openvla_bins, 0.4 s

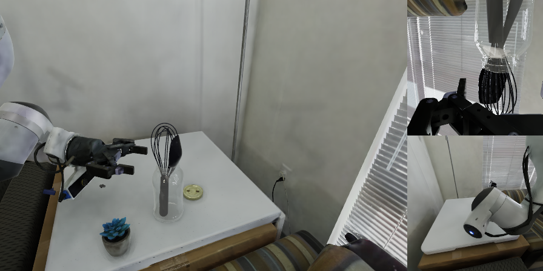R -157 63 560, 99 15 -6, 11 -43 90, 88. Camera 486, 5 -90 -44

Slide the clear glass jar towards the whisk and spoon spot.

166 135 127 129 127 129 255
